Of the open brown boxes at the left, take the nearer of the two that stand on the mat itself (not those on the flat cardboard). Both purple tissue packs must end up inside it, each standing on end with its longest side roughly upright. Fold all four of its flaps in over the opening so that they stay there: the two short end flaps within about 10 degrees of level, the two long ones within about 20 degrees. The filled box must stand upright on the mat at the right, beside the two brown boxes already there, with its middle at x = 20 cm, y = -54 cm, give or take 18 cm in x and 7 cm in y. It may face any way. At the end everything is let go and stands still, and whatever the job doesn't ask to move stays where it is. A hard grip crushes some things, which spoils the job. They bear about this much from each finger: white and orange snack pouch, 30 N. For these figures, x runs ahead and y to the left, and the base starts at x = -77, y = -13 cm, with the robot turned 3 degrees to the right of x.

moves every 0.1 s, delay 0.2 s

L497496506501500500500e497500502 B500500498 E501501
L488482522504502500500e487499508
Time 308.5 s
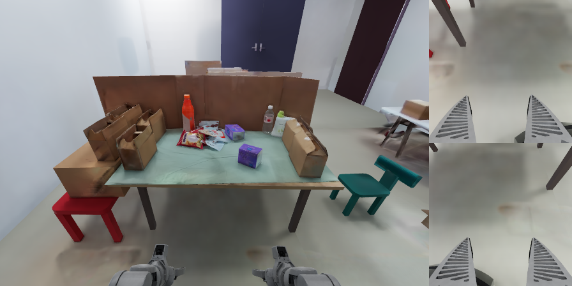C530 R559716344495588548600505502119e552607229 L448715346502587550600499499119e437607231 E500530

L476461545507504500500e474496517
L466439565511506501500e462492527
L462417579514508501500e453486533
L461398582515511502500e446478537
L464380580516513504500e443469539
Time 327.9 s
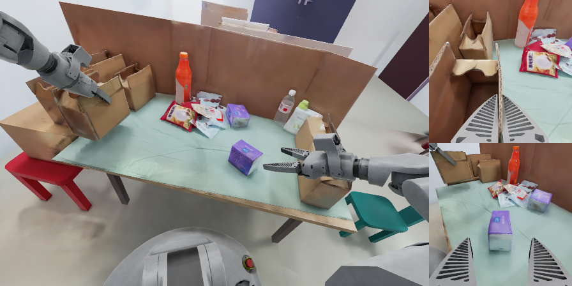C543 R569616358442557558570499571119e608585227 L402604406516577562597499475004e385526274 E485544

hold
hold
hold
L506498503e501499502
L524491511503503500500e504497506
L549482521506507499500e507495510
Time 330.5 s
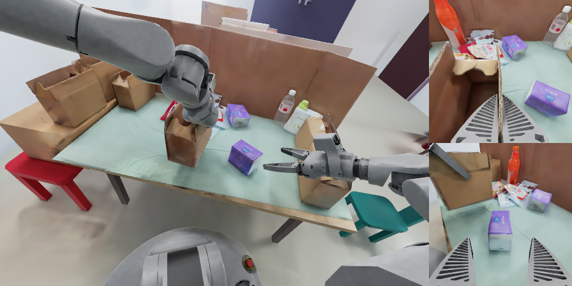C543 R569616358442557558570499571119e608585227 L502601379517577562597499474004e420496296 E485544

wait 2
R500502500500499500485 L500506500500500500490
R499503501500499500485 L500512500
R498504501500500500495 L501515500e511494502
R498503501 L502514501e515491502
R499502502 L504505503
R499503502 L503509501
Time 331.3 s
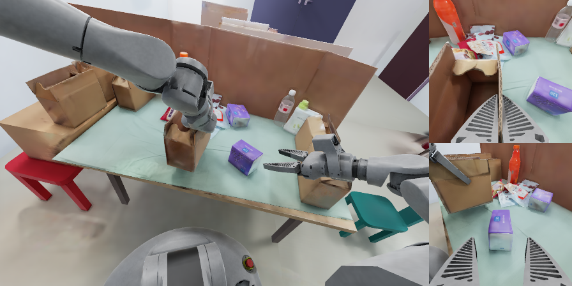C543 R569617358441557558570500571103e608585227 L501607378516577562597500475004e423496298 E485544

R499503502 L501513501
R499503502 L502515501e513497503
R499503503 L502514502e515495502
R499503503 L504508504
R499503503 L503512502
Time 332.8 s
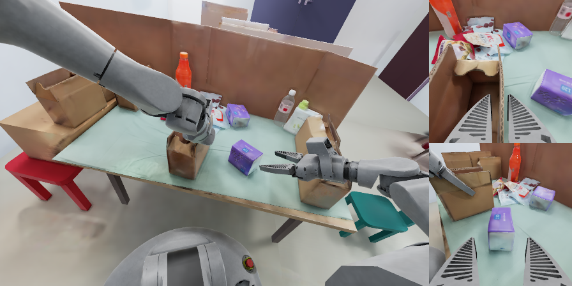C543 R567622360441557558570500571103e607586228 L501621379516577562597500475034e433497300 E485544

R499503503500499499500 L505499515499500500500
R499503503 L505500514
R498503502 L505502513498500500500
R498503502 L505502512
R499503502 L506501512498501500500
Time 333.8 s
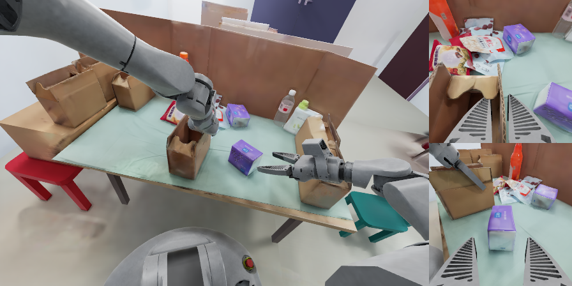C543 R566625361441558557569500572103e606587229 L505620390516579559597499475034e440497301 E485544

R499503502 L503488505
R499502502 L503489507
R499503502 L503489508
R499503503 L504488509
R499503503 L504488508
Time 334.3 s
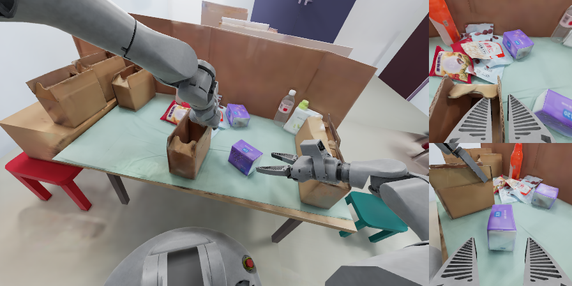C543 R565626361441558557569500572103e606587229 L505613393516579559597499475034e441494300 E485545

R499502503 L504490507
R499503502 L504494509499500500500
R498503502 L505496512498500500500
R498503502 L506497513497501501500
R499503503 L506498512
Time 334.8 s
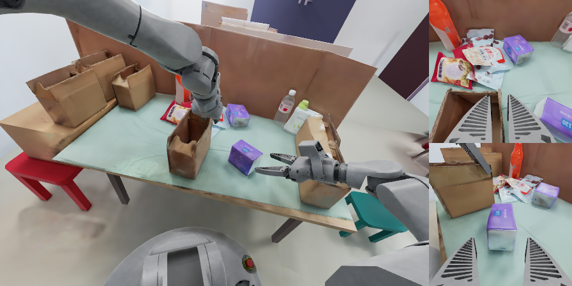C543 R565628362441558557569500572103e606588229 L506609398516579559597500475034e444493300 E485545

R499503503 L506499510
R499502502 L503502498498500500500
R499502502 L501504488497500500500
R499503502 L498505485497500500500
R499503503 L497504486497500500500
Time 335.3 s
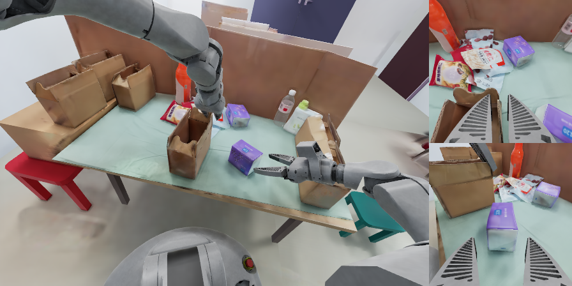C543 R564629362441558557569500572103e605588229 L508608402515581556597500475034e449495301 E485545

R499503503 L497504487
R499503503 L496504486498500501500
R499503502 L496504486497500501500
R498503502 L496503487
R498503502 L495504486498500501500e488501500
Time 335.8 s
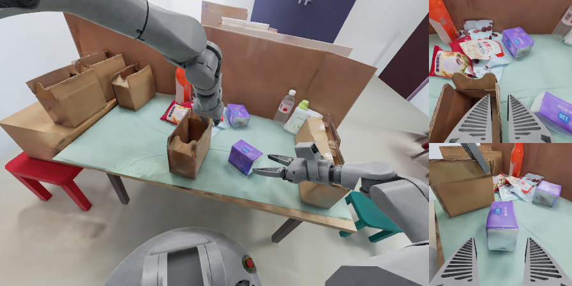C543 R563631363441557557569500572103e605588230 L507611395514584552597499475034e446493300 E485545

R499502503 L495504488498500500500e488503501
R500501502 L495507487497500500500
L495506486
L496506485498501501500
L496504486498500501500
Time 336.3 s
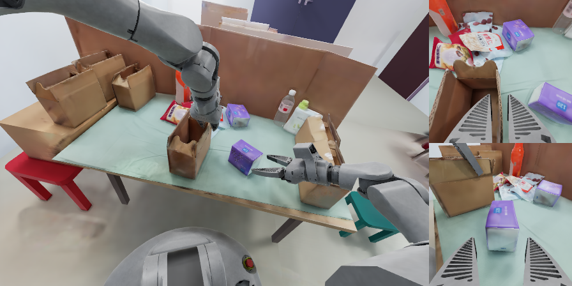C543 R563632363441557557569500572103e605589230 L505613388514586549597499475034e442493300 E485545

L494505486497500501500
L494505487
L494505486497500501500
L495505487
L495505487498500501500e493501500
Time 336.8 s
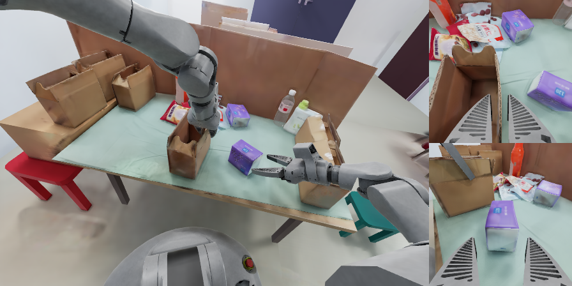C543 R563632363441557557569499572103e605589230 L503615381513588546597499474034e439492299 E485545

L495505486498499501500
L496505486497500500500
L497505485
L497505485497500500500
L496505486
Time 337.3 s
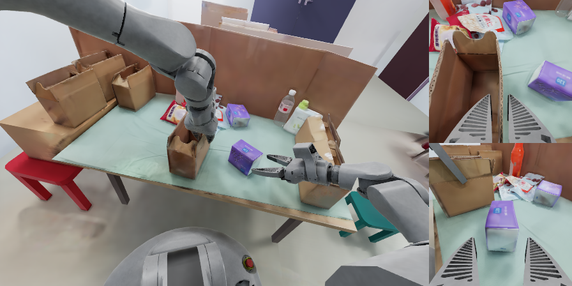C543 R563632364441557557569499572103e605589230 L501617374512590542597499474034e436492299 E485545

L494505486498500501500
L495505487498500501500
L495499489
L495494489
L495491489
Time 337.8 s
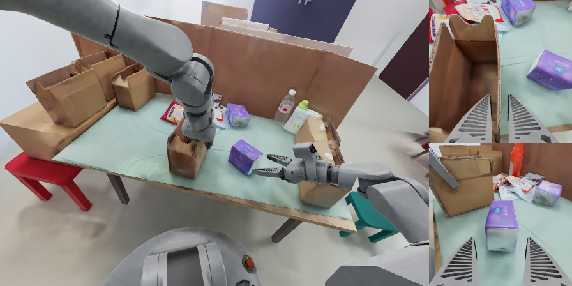C543 R563632364441557557569499572103e605589230 L499619367511591539596499474034e434491298 E485545

L497490489
L498490490
L497490491
L497491492e500488493
L498492493e502488494
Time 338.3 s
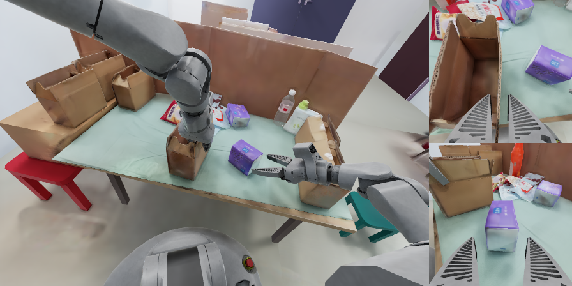C543 R563632364441557557569499572103e605589230 L498615361511591539597499474034e431487295 E485545

L499495496
L499496495
L499497494
L498496494
L498496495
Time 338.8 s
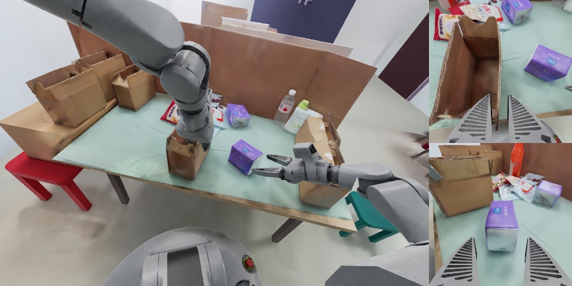C543 R563632364441557557569499572103e605589230 L497612359511591539596500474034e430483293 E485545

L498496495
L499497495
L499497496
L499497497
L499497497e503493496
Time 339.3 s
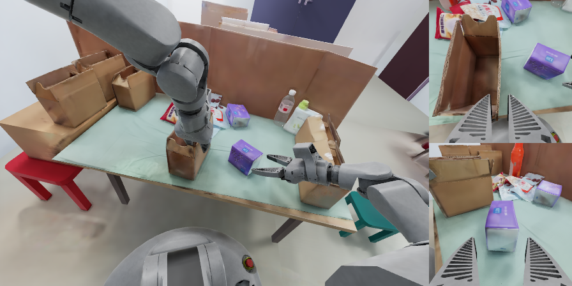C543 R563632364441557557569499572103e605589230 L496611356511591539597499474034e429482292 E485545

L499497497e504493496
L500497497
L500499497
L500500497
L500499497
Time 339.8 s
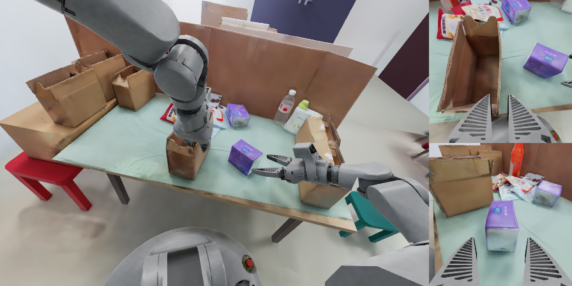C543 R563632364441557557569499572103e605589230 L496609355511591539597500474034e429480290 E485545

L499499497
L499499498
L499499498
L499499497
L499499497
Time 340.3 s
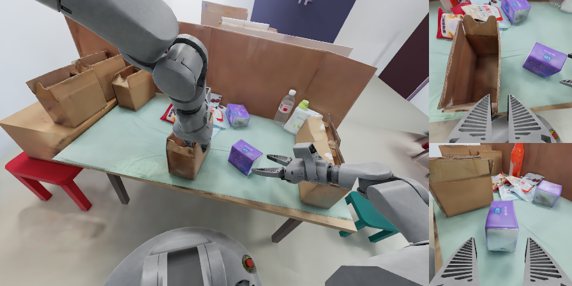C543 R563632364441557557569499572103e605589230 L496609354511591539596499474034e429479290 E485545

L499498498
L499498498
L499499498
hold
hold
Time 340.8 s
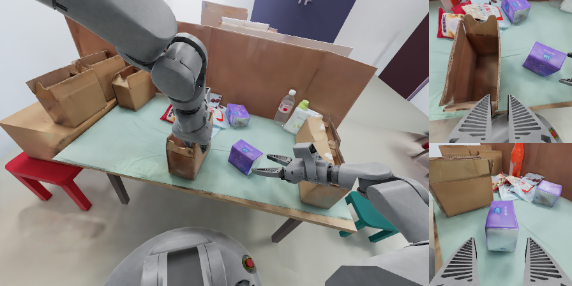C543 R563632364441557557569499572103e604589230 L495608353511591539597499474034e428478289 E485545

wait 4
R498502502 L505500499
R495504504 L511499498
R495504506 L516499499
R495504506 L516500499
R495505506 L515500498
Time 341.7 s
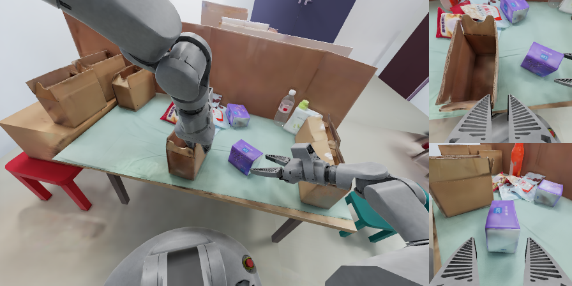C543 R562633364441557557569499572103e604589231 L498607352511591539597499474034e430478289 E485545

R496504505 L513500499
R497503505 L508494499
R496504506 L505489499
R495505507 L503485500
R495504507 L503484501
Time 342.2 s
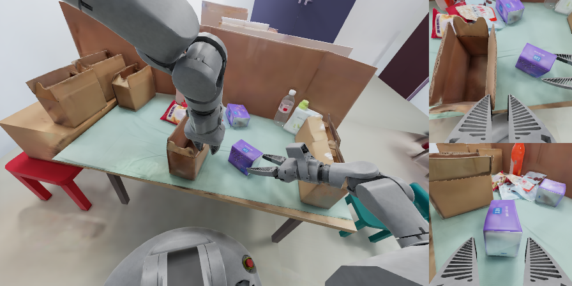C543 R559636367441557557569500572103e603591233 L504606351511591539597499474034e434478290 E485545

R495504507 L503484501
R497502504 L501490501
R497502504 L494496502
R496504505 L488499502
R495504506 L486500501501502500500
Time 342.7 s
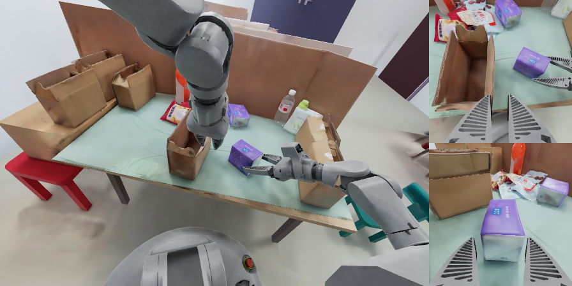C543 R557638369441557557569499572103e602592236 L505600351511591539597499474034e433475288 E485545

R498501504500499500460 L487499501502503500500
R500499502500499500460 L486499501
R500499500500500500460 L486499502501502499500
R499499500500500500460 L487500502
R500499499500500500460 L486500501502502499500e491496492
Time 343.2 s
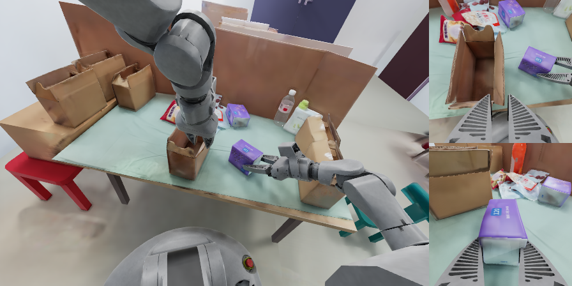C543 R556639371441557557569499572077e602592237 L498600352512591540596499473034e428474286 E485545

R500500499500500500460 L486499502502502500500e491495492
L487497503502502500500
L487499502
R501494500 L486500501501502499500
R501488500 L486499502502503499500
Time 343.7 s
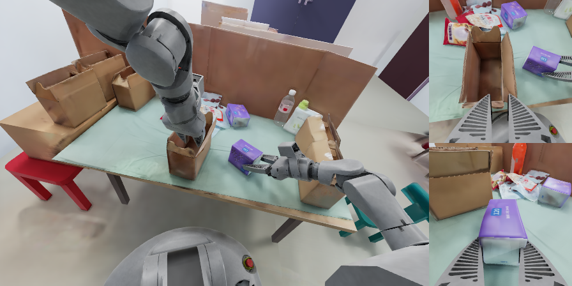C543 R555639371441557557569499572077e602592237 L490600352514590542596499471034e422473283 E485545

R499485499 L486499501
R498486499 L486499501501502500500
R499485499 L486500502502502500500
R499485499 L486500501
R499486499 L487500500501502499500
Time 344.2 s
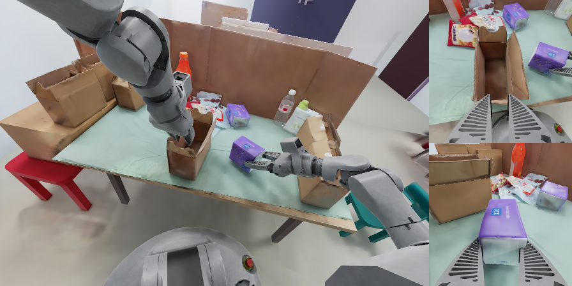C543 R556632371441557557569499572077e603592238 L482600353516589544595499468034e414474279 E485545

R498486500 L487499501
R498485501501500501490 L486499501501502500500
R498483501 L486499502502502500500
R498484501501500502490 L486500501
R497484501 L486500501501502499500
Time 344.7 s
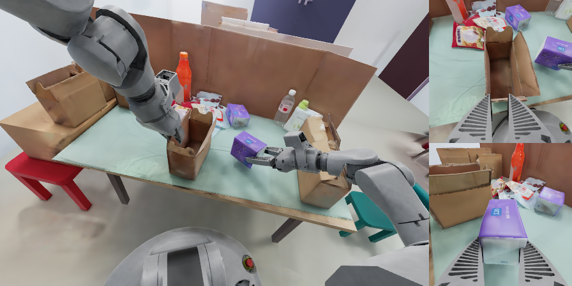C543 R556626371441557558569499572077e604591239 L476600354517588545594499466034e409475275 E485545

R498485501501500502490 L487500501501503499500
R498484501 L486500500
R497484501501499502490 L486500501502502500500
R497483502 L486499501
R498483502502500501490 L486500500501502500500
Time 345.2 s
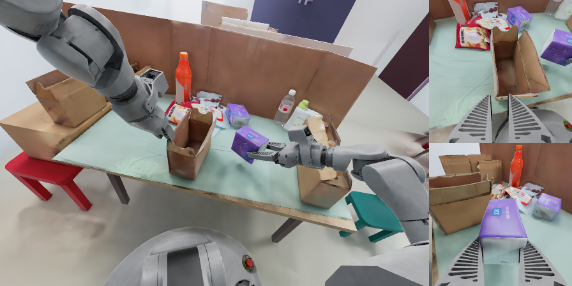C543 R555619372440555558569500572077e605591240 L468600355520586546593499463034e402477271 E485545

R498483502 L485500501
R498484501501500502490 L485500501501502500500
R498483502 L484499502502502499500
R498485501501500501490 L486499502
R498484501502500501490 L487500501501501500500
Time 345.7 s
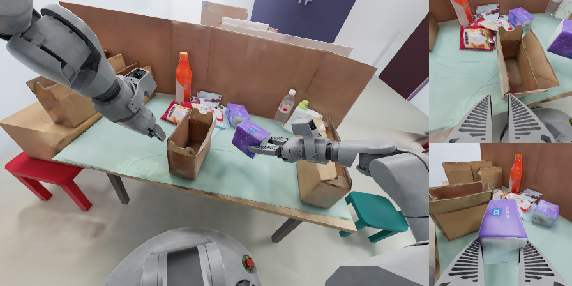C543 R555611372439553559569499572077e605590242 L461600355521585548592499460034e397479266 E485545

R497483501 L485500501501502500500
R497483501501500502490 L484500501501502500500
R498483502 L484499502502501500500
R498484502501499502490 L484499502502501500500
R498484501 L486500501501502500500
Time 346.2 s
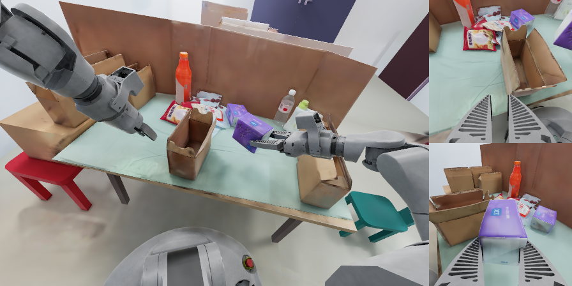C543 R554605373438551560570499572077e606590244 L455600356523584548591499458034e392481261 E485545

R498485501502500501490 L487500501
R498486501 L487500501501501500500
R498489501 L489500501
R499487502501500501490 L490497501
R499484502 L488494501
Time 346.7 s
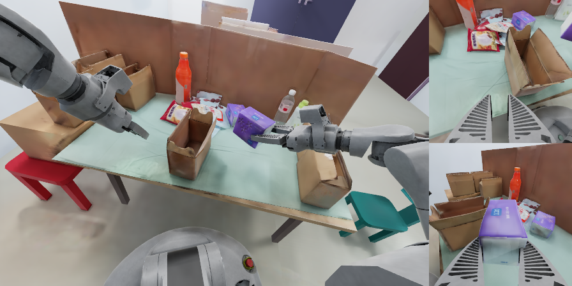C543 R553599373437549561569499572077e606590246 L449599356524583550590499457034e388484257 E485545

R498483502501500502490 L486492502
R497483501 L486492502
R498483501502499502490 L486492502
R498484501 L488493501
R498490501 L492496501
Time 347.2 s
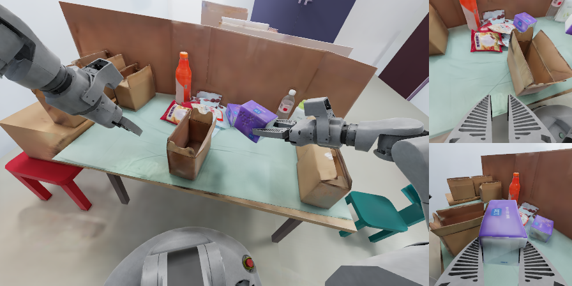C543 R553592374437547562569499572077e607590249 L444596357525583550590499456034e387484253 E485545

R499495500 L495499501
R499497500 L497501500
R499497500 L497501500
R499498500 L498501500
R499498499 L498501500
L498501500
hold
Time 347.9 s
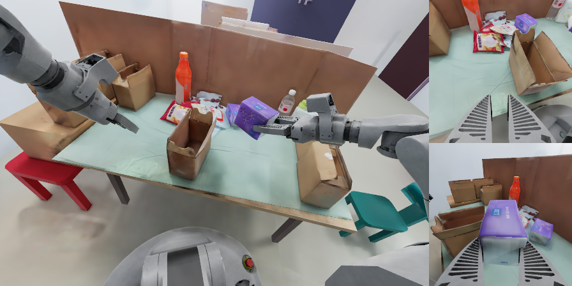C543 R553589374436546562569499572077e607589250 L442594357525583550590499457034e386484252 E485545

hold
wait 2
R497499501e499501502
R488496502500498501490e498502507
R474493504500496503490e496502514
R463489505501494504490e494503521
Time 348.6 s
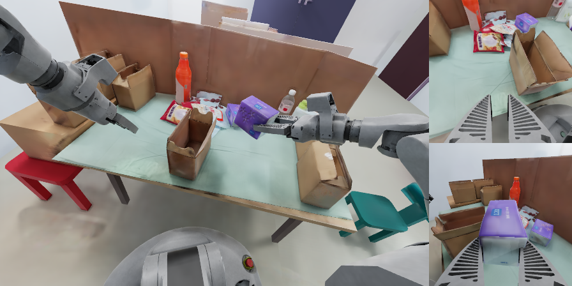C543 R551588374435545561568499573077e606590253 L442595357524583550590500456034e386484252 E485545

R455485506501492504490e493502528
R447481505501490505490e492500535
R442477504502488504490e491498540
R438475501502487503490e490495544
R436474498502487502490e490490548
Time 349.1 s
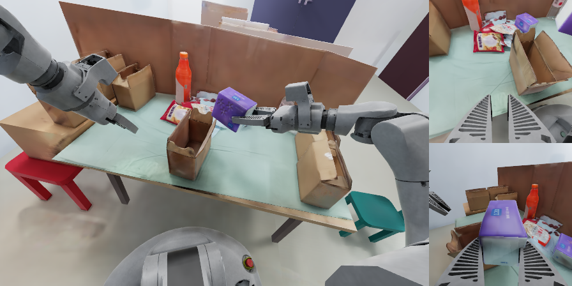C543 R529583375423540551557504582076e604590264 L442595357524583550590500456034e386484252 E485545

R438475495501487500490e490485549
R442477492501487498490e490480550
R448479491502487496490e491475549
R455484490502488494490e493471547
R464488492502490492490e494466544
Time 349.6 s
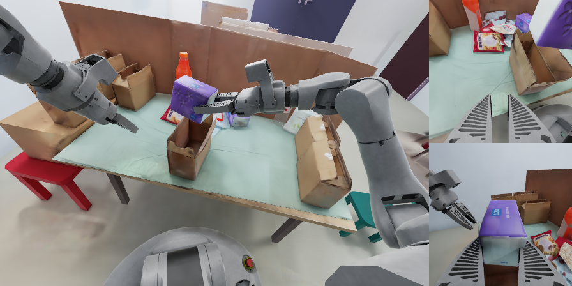C543 R495574370413539529534506594076e599584287 L442595357524583550590500456034e386484252 E485545

R474492494501492490490e496463541
R483496498501494489490e497460537
R492499502502496488490e500459531
R501500506502498488490e502458526
R508500510501500488490e503458521
